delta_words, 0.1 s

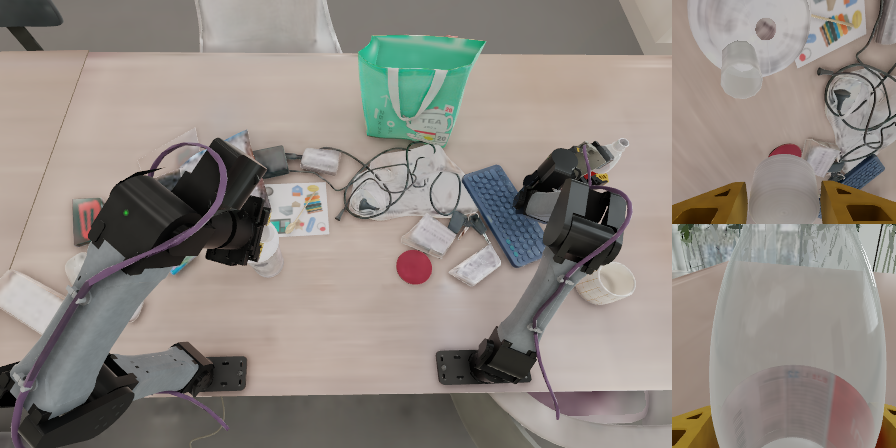R 654 771 472, 94 6 35, 35 -2 -94, 58. L -120 546 206, 21 93 29, 24 -34 91, 27. Camera 850, 1 93 38, 100 -1 0

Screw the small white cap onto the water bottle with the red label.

R left 9 up 14 near 1 ccw 2 close 10 L right 0 tipaway 0 close 10
